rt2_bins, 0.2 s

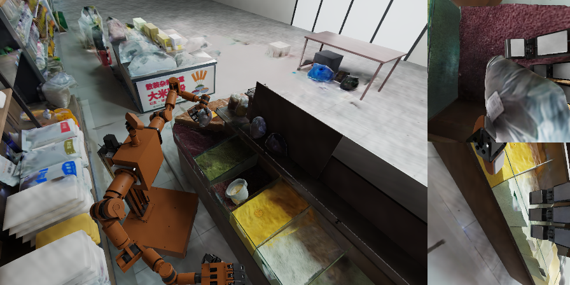R 684 -486 244, 9 28 -96, -79 61 10, 81, tips -132 -43 139, -182 -132 129, -161 -164 127, -137 -191 114. L 280 802 283, 71 -23 -67, -71 -15 -69, 54, tips -127 39 143, -181 148 121, -148 169 118, -67 136 105. Base. Head 50 38. Camera 668 -812 1517, -13 71 -69, 98 18 0

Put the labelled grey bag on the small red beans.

0 128 128 128 128 128 128 75 128 128 128 128 128 128 128 128 128 128 128 128 102 134 85 143 134 144 155 128 128 128 128 128 128 129 127 128 128 128 128 128 128 128 128 128
